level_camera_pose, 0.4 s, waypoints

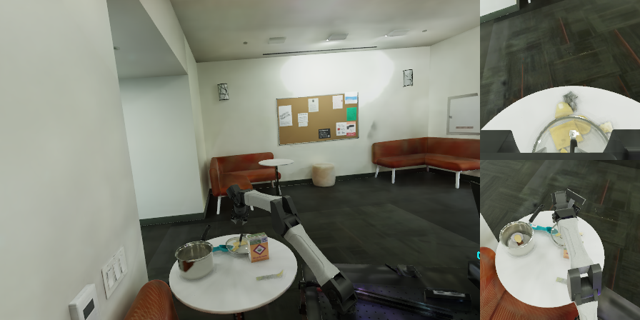R -50 501 1189, -3 62 78, 97 21 -13, 34. Camera 646, -1 14 99, 100 9 0
R488625547497562578597521487034

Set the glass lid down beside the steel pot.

R488631547496568573597520487034
